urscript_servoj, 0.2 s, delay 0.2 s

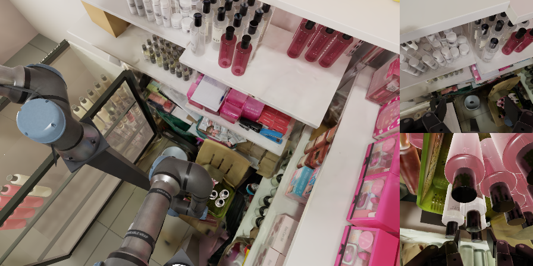R joints 126 35 72 -205 -133 -103, 323 -133 -737, 48 -50 -72, 71 71 -1, 44. L joints 72 -126 113 -102 -82 -17, 371 365 302, 46 0 -89, 1 -100 1, 88. Camera 189 -182 645, 23 28 -93, 77 -64 0
servoj([2.1934, 0.6056, 1.2512, -3.5700, -2.3288, -1.7954]) # right
rq_move(127) # right
servoj([1.2566, -2.2050, 1.9649, -1.7811, -1.4289, -0.3005]) # left
rq_move(0) # left

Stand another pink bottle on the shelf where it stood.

servoj([2.1998, 0.5914, 1.2707, -3.5755, -2.3294, -1.7885]) # right
rq_move(128) # right
